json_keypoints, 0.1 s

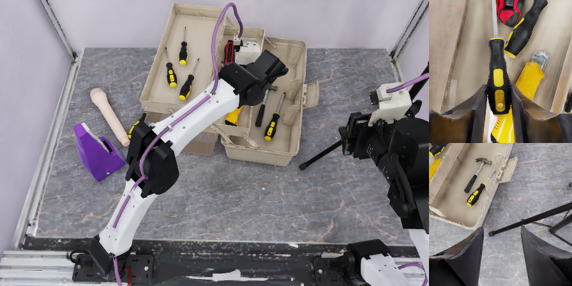R 248 -255 306, 92 17 -34, 18 -98 0, 46. L 439 7 178, 74 23 -64, 10 -97 -22, 25. Camera -169 17 962, 50 3 -87, 2 -100 -3
{"right": {"points": [137.3, -276.1, 346.9, 242.1, -223.0, 306.0, 254.3, -287.7, 306.0]}, "left": {"points": [350.9, -20.5, 254.6, 441.5, -14.9, 173.1, 436.9, 28.3, 183.1]}}

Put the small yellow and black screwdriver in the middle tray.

{"right": {"points": [137.2, -276.1, 346.7, 242.1, -223.0, 306.0, 254.3, -287.5, 306.1]}, "left": {"points": [354.0, -13.6, 243.9, 445.6, 5.1, 168.0, 443.0, 24.5, 172.3]}}
